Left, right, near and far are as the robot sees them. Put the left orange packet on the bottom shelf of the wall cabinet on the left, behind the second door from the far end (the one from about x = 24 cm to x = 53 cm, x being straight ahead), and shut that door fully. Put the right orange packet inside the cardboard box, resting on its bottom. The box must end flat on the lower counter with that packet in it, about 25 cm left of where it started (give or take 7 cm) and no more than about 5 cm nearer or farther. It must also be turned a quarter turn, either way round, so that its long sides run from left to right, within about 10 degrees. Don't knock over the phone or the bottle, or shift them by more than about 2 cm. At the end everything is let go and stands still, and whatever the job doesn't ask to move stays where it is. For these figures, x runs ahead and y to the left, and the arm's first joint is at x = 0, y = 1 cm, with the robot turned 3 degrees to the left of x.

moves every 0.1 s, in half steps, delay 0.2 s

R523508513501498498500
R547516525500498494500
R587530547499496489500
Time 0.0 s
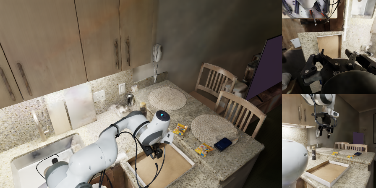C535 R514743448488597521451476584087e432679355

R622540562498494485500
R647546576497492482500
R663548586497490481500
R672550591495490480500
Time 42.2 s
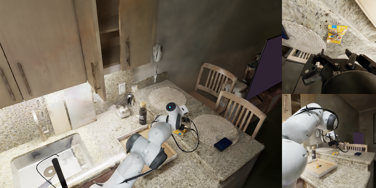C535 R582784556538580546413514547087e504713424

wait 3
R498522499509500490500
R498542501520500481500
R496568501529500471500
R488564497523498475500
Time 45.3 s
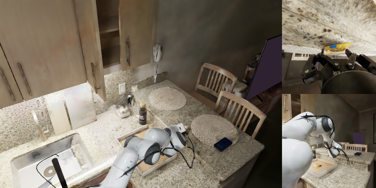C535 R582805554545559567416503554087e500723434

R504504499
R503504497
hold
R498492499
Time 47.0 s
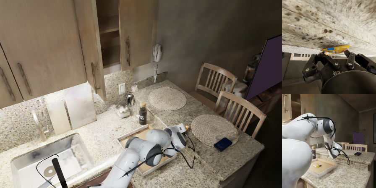C535 R583807555545559567415505553080e502725434

R499502496
R499502496
hold
hold
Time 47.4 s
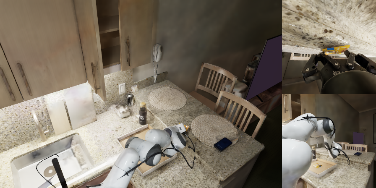C535 R583807555545559567415506553080e501725435

hold
hold
hold
hold
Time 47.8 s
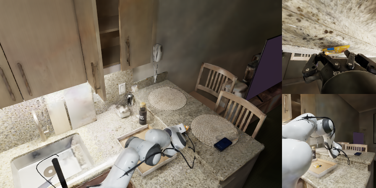C535 R583807554545559567415505553079e501725435

hold
hold
R499470502
R499440502
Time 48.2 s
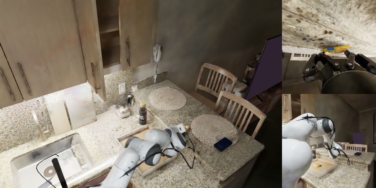C535 R583807554545559567415505553079e501724434

R491402495498500501490
R485378486491500502490
R454370465479496507490
R453404460478494504490
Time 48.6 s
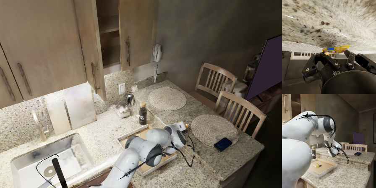C535 R582799556544558568416502553079e502720431

R422410445470490510490
R394416434462490517490
R370408423454488523490
R357394415452486522490
